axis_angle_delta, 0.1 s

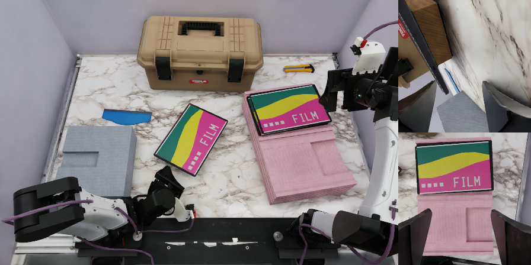R 301 -345 337, 75 12 -65, 15 -99 0, 84. L 192 136 34, 74 -40 -54, -42 35 -83, 60. Camera -156 25 960, 49 0 -87, 0 -100 0

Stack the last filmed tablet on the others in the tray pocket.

right position: 0.0 0.0 0.0; gripper: 8.4
left position: 1.0 -1.6 2.1; rotation: -0.85 -0.50 0.19 11.3; gripper: 6.0
